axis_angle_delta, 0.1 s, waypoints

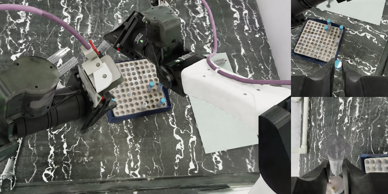R 435 26 148, 72 55 -42, 10 -68 -72, 21. L 226 16 225, 49 -78 -39, -85 -53 0, 14. Camera 23 15 703, 41 -13 -90, 1 -99 14

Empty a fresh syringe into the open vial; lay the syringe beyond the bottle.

right position: 6.8 4.7 -1.6; rotation: 0.50 0.77 -0.39 31.4; gripper: 0.0
left position: 0.1 -0.1 0.2; rotation: -0.46 0.04 -0.89 0.3; gripper: 0.0
